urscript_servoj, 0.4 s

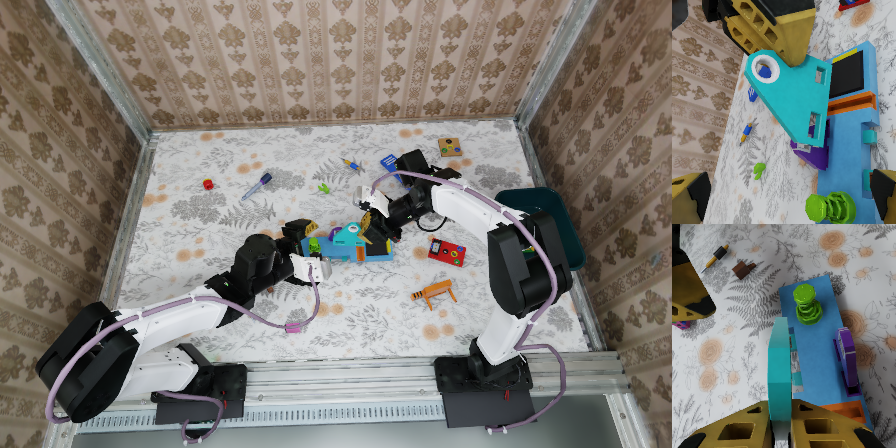R joints 18 101 69 -42 -49 -50, 295 -61 132, -9 76 -64, 97 -9 -24, 8. L joints -45 72 24 25 7 57, 260 42 144, 60 -70 -39, -66 -15 -74, 84. Camera -138 -9 939, 49 1 -87, -3 -100 -2
servoj([0.3224, 1.7643, 1.2106, -0.7301, -0.8469, -0.8743]) # right
rq_move(233) # right
servoj([-0.7911, 1.2539, 0.4254, 0.4354, 0.1157, 0.9923]) # left
rq_move(24) # left

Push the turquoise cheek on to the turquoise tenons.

servoj([0.4470, 1.6285, 0.9053, -0.2939, -0.7531, -0.8547]) # right
rq_move(255) # right
servoj([-0.6314, 1.0434, 0.4336, 0.0333, 0.2470, 0.7399]) # left
rq_move(26) # left
